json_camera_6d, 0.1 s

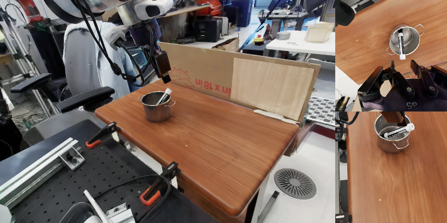R -13 -105 579, 32 74 59, -38 -46 80, 47. Camera 360, -11 -84 -53
{"arm": {"position": [-0.013, -0.105, 0.579], "rotation": [-0.866, 0.480, -0.138, -0.385, -0.464, 0.798], "gripper": 0.047}}

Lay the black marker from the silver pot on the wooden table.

{"arm": {"position": [-0.012, -0.094, 0.595], "rotation": [-0.819, 0.558, -0.132, -0.430, -0.445, 0.785], "gripper": 0.046}}
